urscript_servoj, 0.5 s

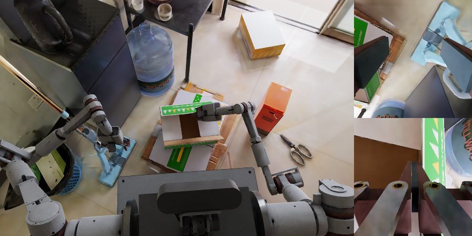R joints 123 -87 -104 -73 40 77 -87, 561 -62 226, 31 56 -76, 91 5 41, 0. L joints -138 -51 -39 118 -67 -112 -62, 363 287 352, -3 -1 -100, 3 100 -1, 58. Camera -31 40 1503, 41 -2 -91, -7 -100 -1
servoj([2.1534, -1.5258, -1.8180, -1.2739, 0.6896, 1.3472, -1.5233]) # right
rq_move(255) # right
servoj([-2.4105, -0.8975, -0.6838, 2.0521, -1.1640, -1.9604, -1.0826]) # left
rq_move(64) # left

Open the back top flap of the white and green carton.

servoj([2.3629, -1.5703, -1.7995, -1.0685, 0.6844, 1.3608, -1.5311]) # right
servoj([-2.3624, -0.4749, -0.7089, 2.1201, -1.4155, -1.8231, -0.9845]) # left
rq_move(61) # left
